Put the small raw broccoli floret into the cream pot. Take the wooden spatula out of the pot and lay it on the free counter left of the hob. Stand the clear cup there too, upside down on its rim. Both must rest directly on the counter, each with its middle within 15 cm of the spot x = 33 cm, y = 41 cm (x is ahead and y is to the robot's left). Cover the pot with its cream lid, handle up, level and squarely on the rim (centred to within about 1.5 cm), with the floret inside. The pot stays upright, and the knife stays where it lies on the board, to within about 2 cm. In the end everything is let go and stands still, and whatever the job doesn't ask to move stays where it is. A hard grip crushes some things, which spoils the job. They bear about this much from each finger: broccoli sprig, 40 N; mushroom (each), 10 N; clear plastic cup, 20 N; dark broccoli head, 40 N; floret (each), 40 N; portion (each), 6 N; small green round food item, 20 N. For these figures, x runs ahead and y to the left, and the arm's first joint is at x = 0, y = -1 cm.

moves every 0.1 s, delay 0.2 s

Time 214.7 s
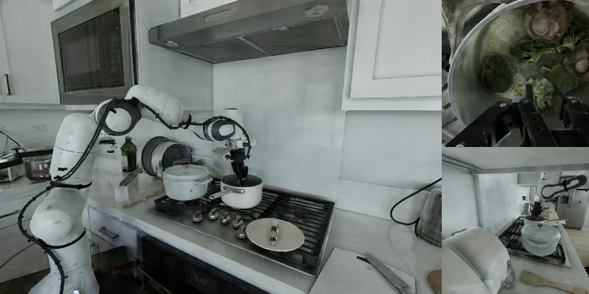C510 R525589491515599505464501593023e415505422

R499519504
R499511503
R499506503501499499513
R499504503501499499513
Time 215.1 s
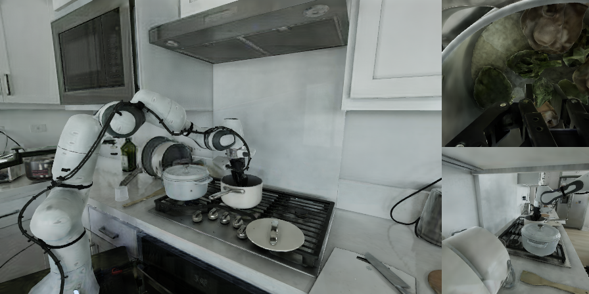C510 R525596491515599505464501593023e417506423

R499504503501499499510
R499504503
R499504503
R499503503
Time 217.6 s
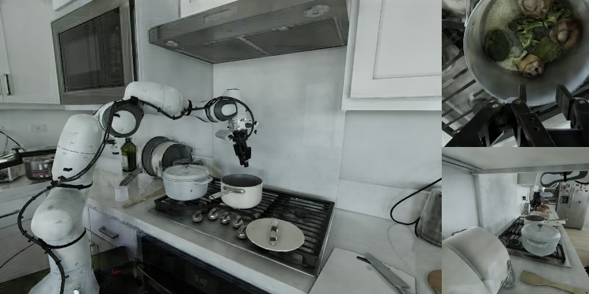C510 R529564494516599506463500593036e416506424

hold
hold
hold
hold
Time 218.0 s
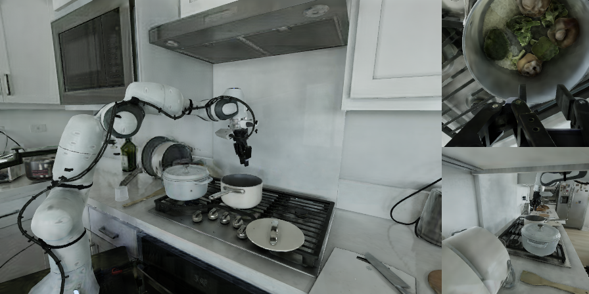C510 R529563494515599506463500593036e417506424

hold
hold
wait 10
R503503486500495499514
R507507472500491499514
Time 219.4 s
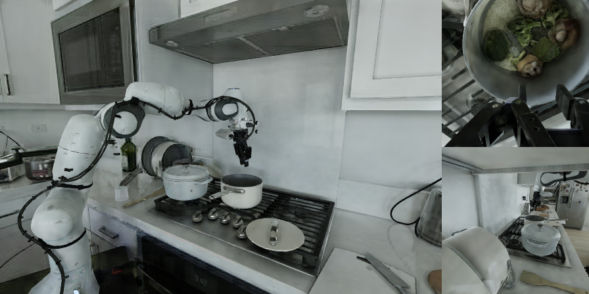C510 R529564494515599506463500593036e417506423

R511510461501487499512
R512511455501486499500
R511512454501485498500
R510511456501484498500
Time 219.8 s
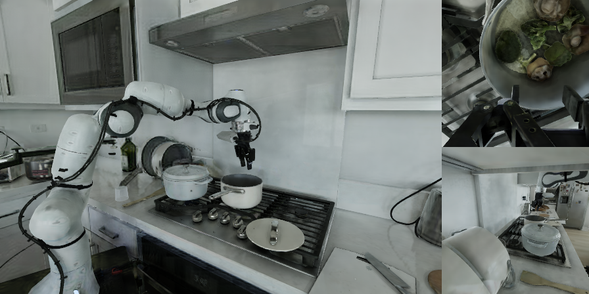C510 R532567484514599508454500589050e417505420

R509511457501484498500
R509511457501484498500
R510511458501484498500
R511511458501483498500
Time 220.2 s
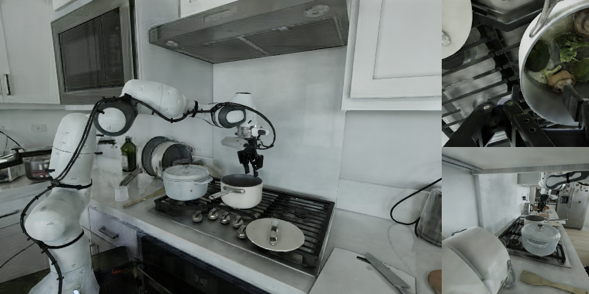C510 R535571470513599510440499580050e416504416

R511511458501483497500
R512510458501483497500
R512510458501484497500
R512510458502483498500
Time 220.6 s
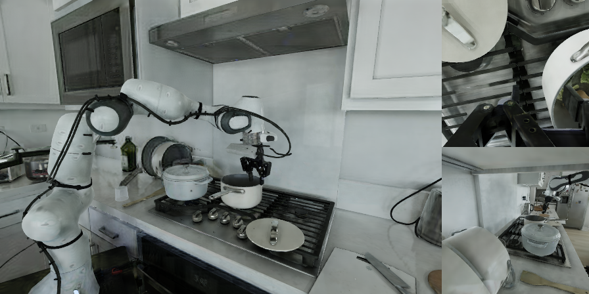C510 R539575456511599513428499569050e416503412

R513510459502483498500
R514511459501483498500
R515513460501483498500
R515513464501484498500
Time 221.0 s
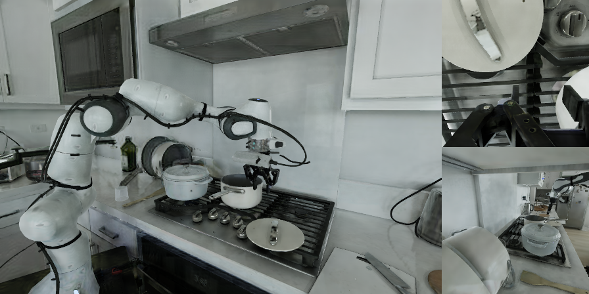C510 R541578442510598516417499556050e417504408

R513510475501488499500
R512508480501489499500
R512506484501490500500
R512504485501491500500
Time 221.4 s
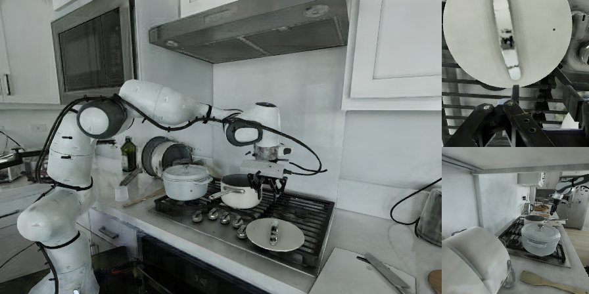C510 R544582431509598518411500545050e419505405

R512503486501492500500
R512502488501493500500
R511501491501494500500
R511501493501495500500
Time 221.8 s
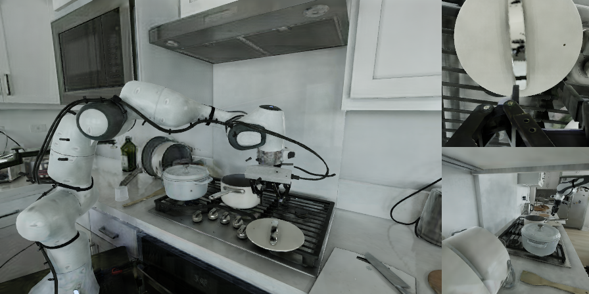C510 R545584426508598519408500538050e420505404

R510501494501495500500
R510501494500495501500
R510501494500496501500
R510500496500497501500
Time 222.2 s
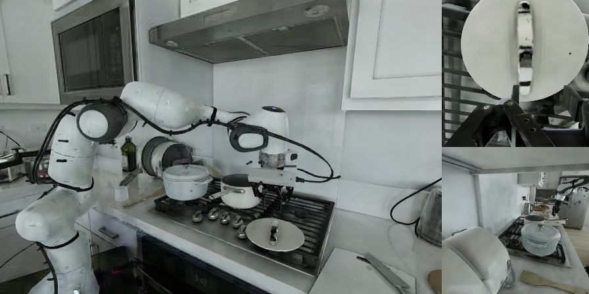C510 R546585423507598519406500534050e421506403

R509499498
R508498499
R507498500
R507498500
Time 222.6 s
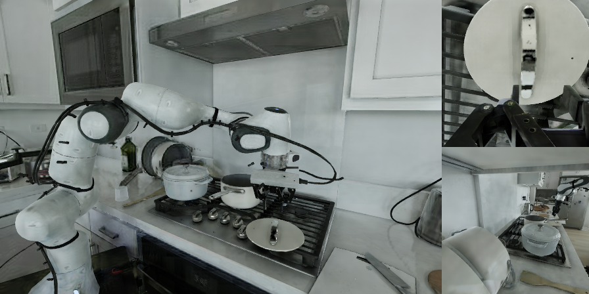C510 R546585422507598519405500533050e422507403

R507498501
R507499501
R506500501
R503500501
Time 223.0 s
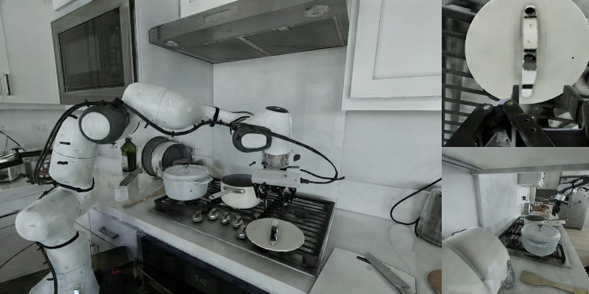C510 R547585422506598520405500532050e423508403

R501500501
hold
hold
hold
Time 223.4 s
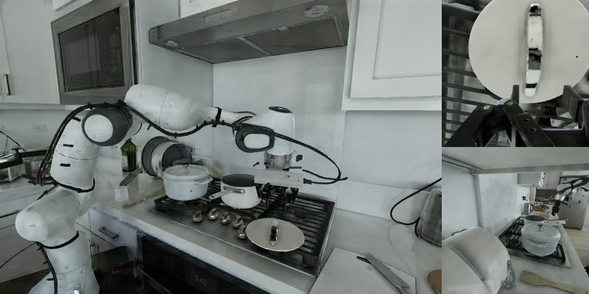C510 R548585422506598520405499531050e425508403

hold
hold
hold
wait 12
R500515499
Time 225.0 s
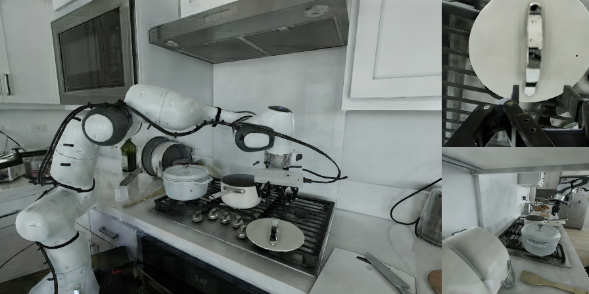C510 R548584422506598519405500531050e425508403

R501528499
R502540498
R506547498
R508541499
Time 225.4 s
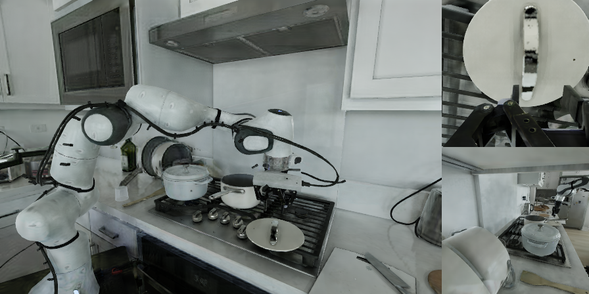C510 R546589422504598519405498532050e425508403

R509534500
R510524500501499497500
R510517501501499497500
R510512501501499497500
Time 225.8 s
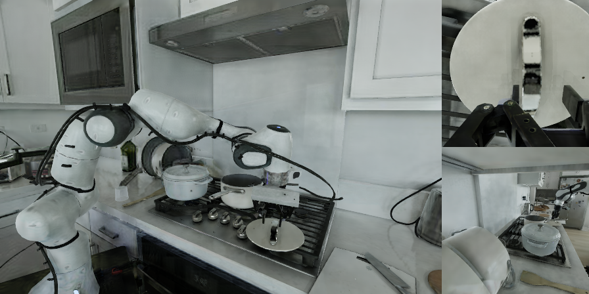C510 R546600422504598519405497532050e426509403

R510509501501499497500
R511507501501499497460
R511506501501499497460
R511505501501499497460
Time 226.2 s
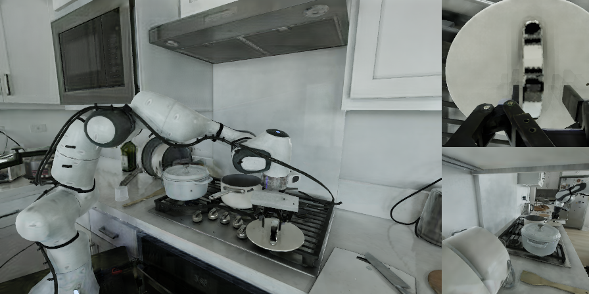C510 R546602421504598519405498532047e426509403

R510505502501499498462
R509505502501499498472
R508505502501499499479
R508505502501499499479
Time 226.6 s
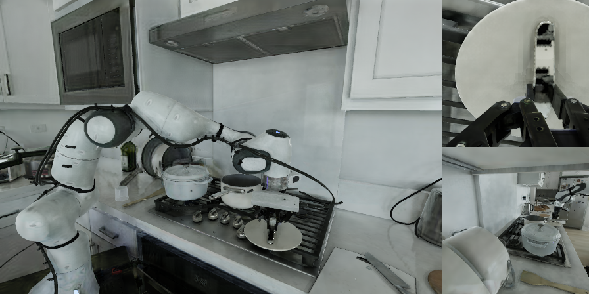C510 R546602421505598518405499532021e426509403

R508505502501500499479
R507505502
R507505502
R506505502
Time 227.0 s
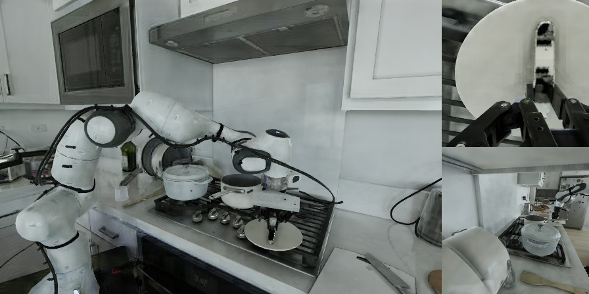C510 R547602421506598519405499531021e426510403

R506505502
R506495502
R506485502
R506475502
R506465502
R505466502
R502471502
R500478502
R498482502
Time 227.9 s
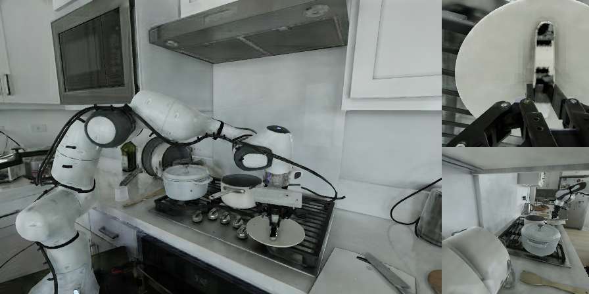C510 R549598421507598519405501531021e426510403

R498483501
R498483501
R499485501
R499489501
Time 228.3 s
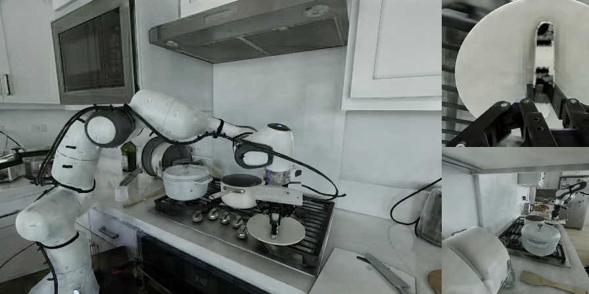C510 R549596422506598519405500531021e426510403

R498494501
R497497501
R497500500
R498501500
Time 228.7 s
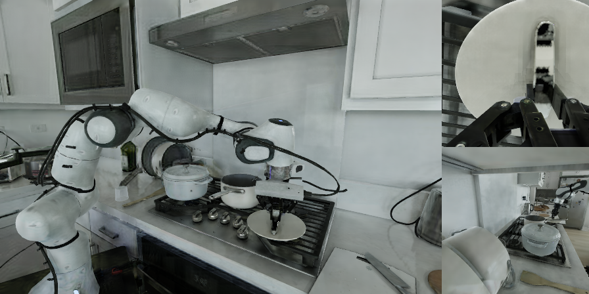C510 R549593422506598519405500531021e426510403

R498501500
R498501500
R495480510500504500490
R491458521500509500490
R488438531500513500490
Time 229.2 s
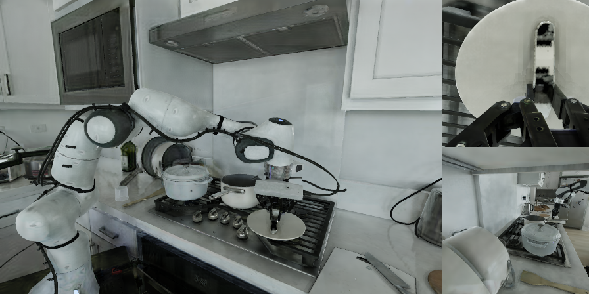C510 R549593422506598519405499533021e425509403

R487426537500515499490
R486434540499516499490
R486447541499516499490
R487470540498516500490
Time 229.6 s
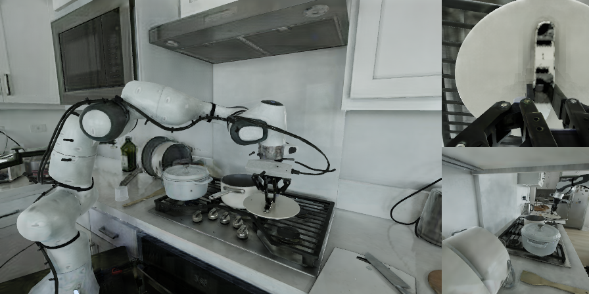C510 R544574433509598520411499546021e420505406

R488487539497515500490
R489497538497514500490
R489503538497513500490
R489504538497513499490
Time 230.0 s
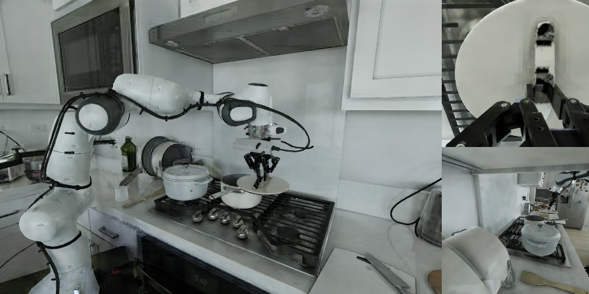C510 R539564448511598519419498559021e414502409

R490504538497513498490
R491504538497513497490
R491503539497513497490
R491503539498513496490
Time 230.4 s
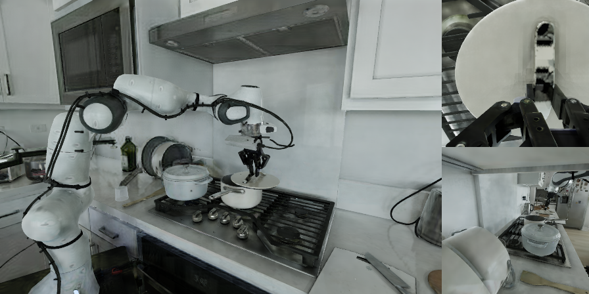C510 R534565462510598516427496569021e413502412

R491503540498513496490
R492503540498513496490
R492503539497513496490
R493504540498513496490
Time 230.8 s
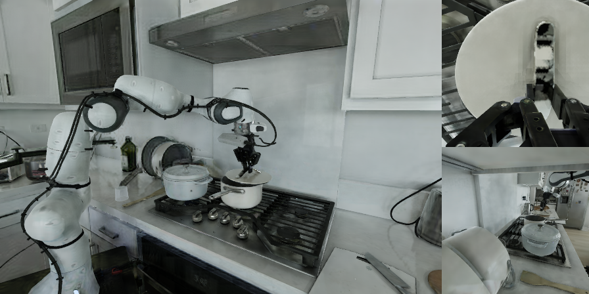C510 R529565476512598514437496578021e411501416

R494505540498513496490
R500505528498509496490
R505515519498506496490
R509523511499504496490
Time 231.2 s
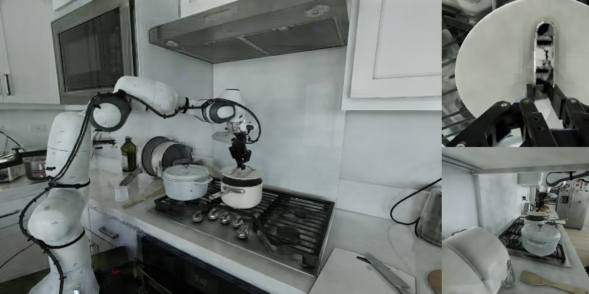C510 R523565488514598511447498585021e410501418

R511529508499503497490
R511525505499502497490
R511521504499501496490
R511517503499500496490
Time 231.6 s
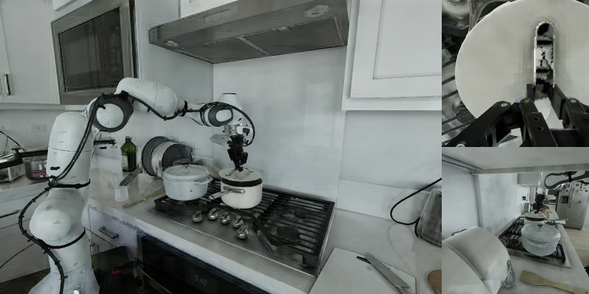C510 R522571491514598511451497587021e410502420

R511512502499500496490
R510509501499500496490
R510506501499500496490
R507505499499500496490
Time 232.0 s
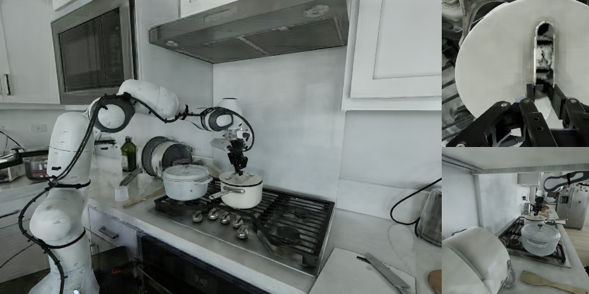C510 R522574491514598511451497587021e411502420

R504504498498499496490
R504504498498499496490
R502504496498499496490
R500504495498499496490
R501507496498499496490
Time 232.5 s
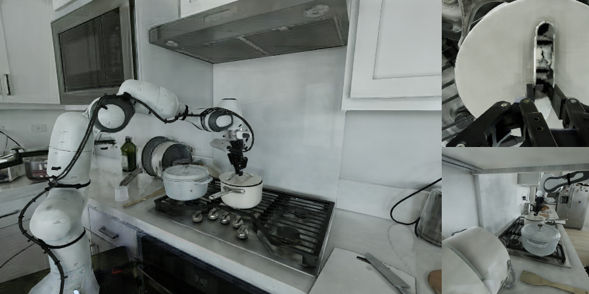C510 R522574491514598511452497587021e410502420

R503509497498499497490
R504509497498500497490
R504509497498500497490
R504509497498500497490
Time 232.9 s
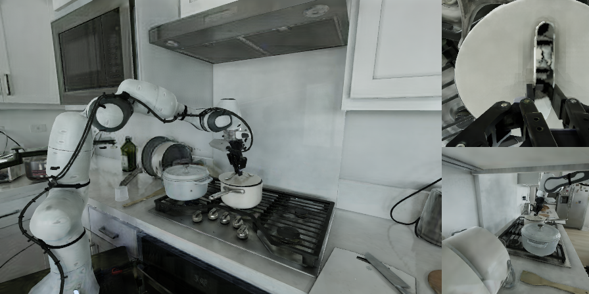C510 R522574491515598511451498587021e410501419

R504509497498499497490
R504509497498499497490
R504509497498499497490
R504509497
R503509497
R502509497
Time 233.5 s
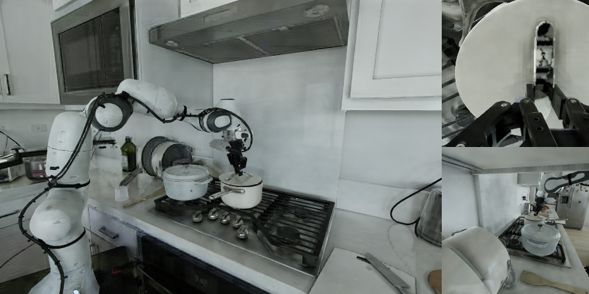C510 R522574491517598511451499587022e409501419

R501508497
R500502499
R498495501
R501494501
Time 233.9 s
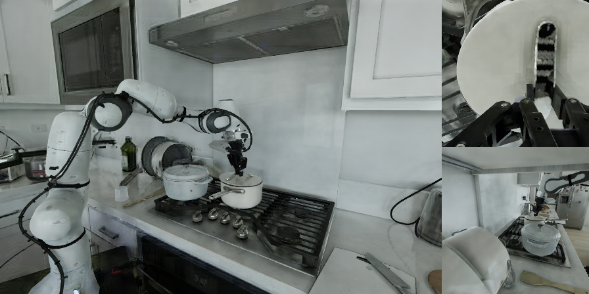C510 R523575491519598510451500587021e409501419

R505493501499500500490
R505498501
R505502501
R505502501
R505502501
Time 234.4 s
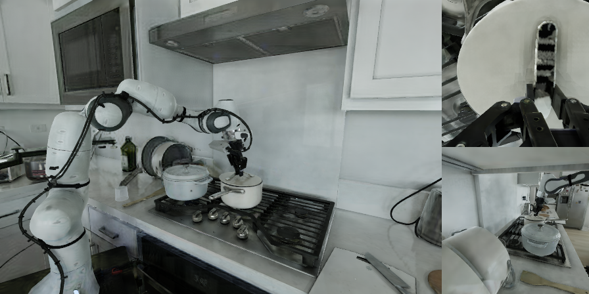C510 R523575491519598510451501587021e409501419

R504502501
R502502500
R499502498
R499502498
R497502497
R495503496
R495505496
R496507497
R496507497
R496507497
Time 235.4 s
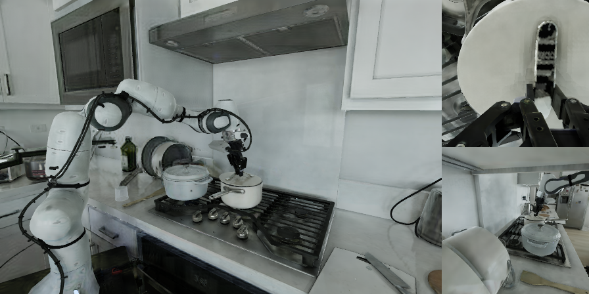C510 R523575491520598510451501587021e409501419

R496507497
R496507497
R496507497
R496507497
R496507497
R496507497
R498502498
R499496500
R503495501499500499490
R507494501497500497490
R507498501497500497490
R507503501
R506503501
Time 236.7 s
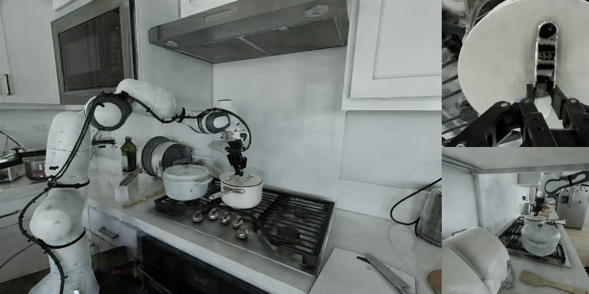C510 R523575491521597508451504587021e408501419

R506503501
R505503501
R503503499
R500503498
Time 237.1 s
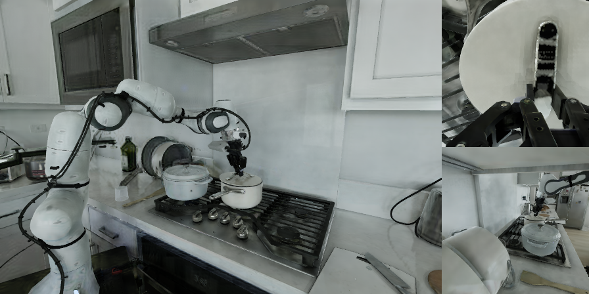C510 R523575491522597507451505587021e408501419

R500503498
R498503497
R496503496
R496506496
R497508496
R497508497
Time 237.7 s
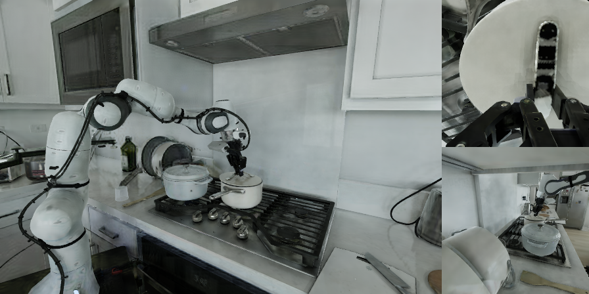C510 R523575491523597507451505587021e408500419

R497508496
R497508496
R497508496
R497508496
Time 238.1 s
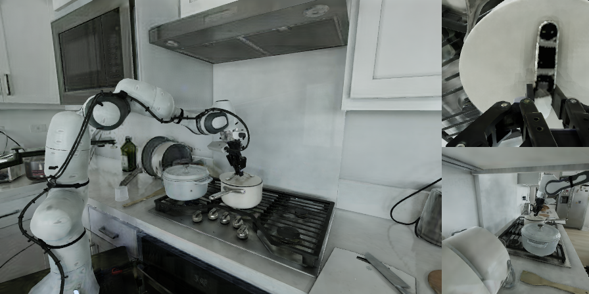C510 R523575491524597507451506587021e407500419

R497508497
R497508496
R497508496
R498502498
R499496500
R503495501499500499490
R507494501497500497490
R507498501497500497490
R507503501498500497490
R507503501
R506503501
R505503501
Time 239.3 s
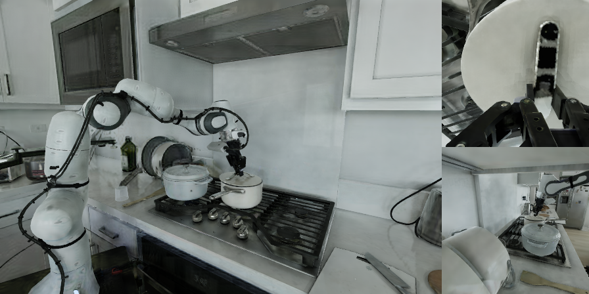C510 R523575490526596504451509587021e407500419

R502503499
R499503498
R499503498
R497503497
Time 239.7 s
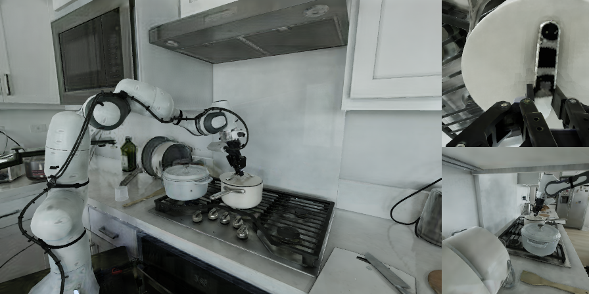C510 R524575491527596504451510587021e407500419

R495503496
R496505496
R497508496
R497508496
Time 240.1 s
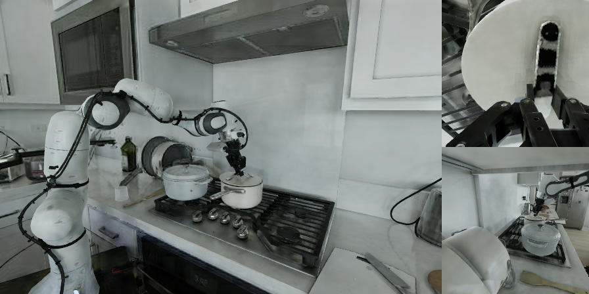C510 R524575491528596505451510587021e406500419

R497508496
R497508496
R497508496
R497508496
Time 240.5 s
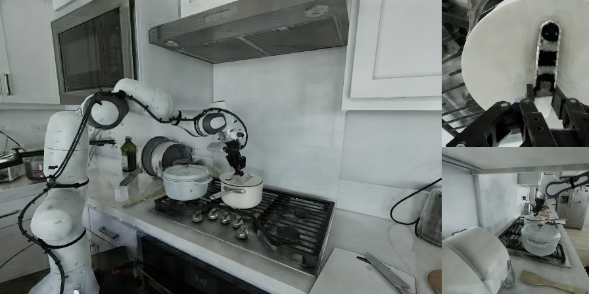C510 R524575491529596505451510587021e406500419

R497508496
R497508496
R497508496
R497508496500501502529
R497508496500501502529
R496508496500501502529
R499501499501500501520
R498499502501500501512
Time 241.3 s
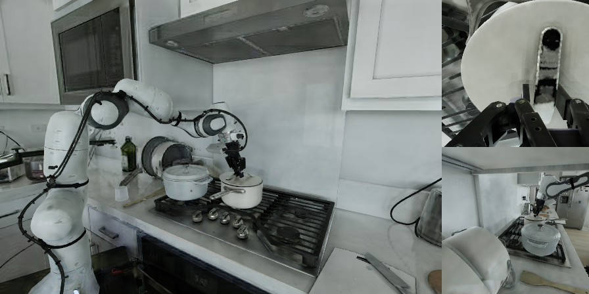C510 R523577489527596504451510587038e406500419

R497498504
R497498504
R497498504
R497498504
